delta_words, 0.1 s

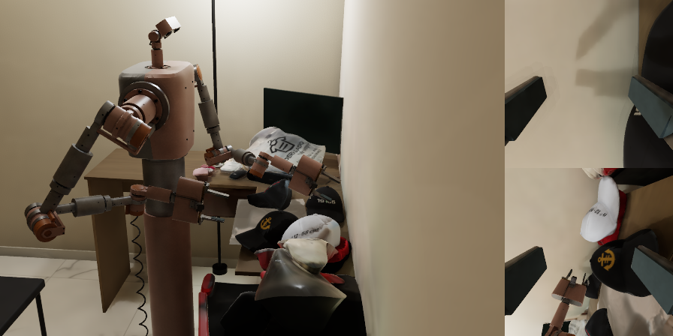R -98 711 1563, 98 17 -13, -19 98 -11, 78. L 304 748 1811, 87 35 -33, -33 93 13, 78. Camera 873, 0 34 94, 100 0 0

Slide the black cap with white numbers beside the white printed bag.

R away 2 tipaway 0 open 1 L left 2 down 9 away 4 tipaway 0 open 1
